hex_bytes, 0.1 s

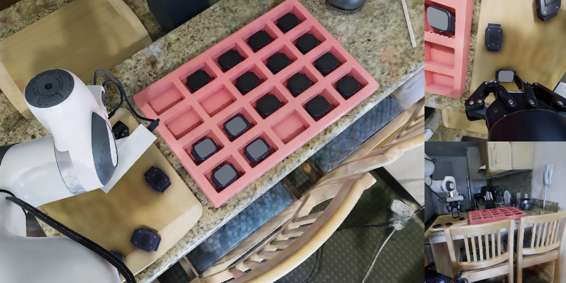R -225 800 254, 0 100 0, -63 0 -77, 52. Camera 848, 0 94 35, 100 0 0

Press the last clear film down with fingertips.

7FD7FF7F78008008005B7
